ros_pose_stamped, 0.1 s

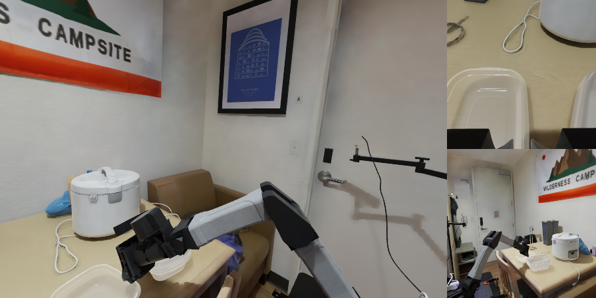R 545 249 69, 81 16 -56, 20 -98 0, 22. Camera 82 480 520, 57 -81 -14, -81 -58 7
pose: {position: {x: 0.5449, y: 0.2490, z: 0.0692}, orientation: {x: -0.879, y: -0.088, z: -0.466, w: 0.047}}
gripper: {position: 0.0219}

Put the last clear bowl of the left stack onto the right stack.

pose: {position: {x: 0.5422, y: 0.2461, z: 0.0606}, orientation: {x: -0.881, y: -0.086, z: -0.463, w: 0.043}}
